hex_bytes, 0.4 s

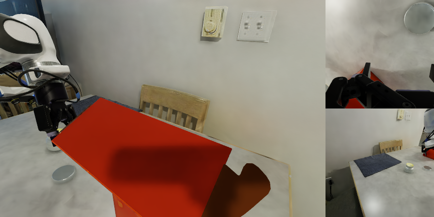R -260 284 386, 32 88 -35, -4 38 92, 88. Camera 416, 1 41 91, 100 -3 0

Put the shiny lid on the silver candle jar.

8A289F8B75CA9D062400C
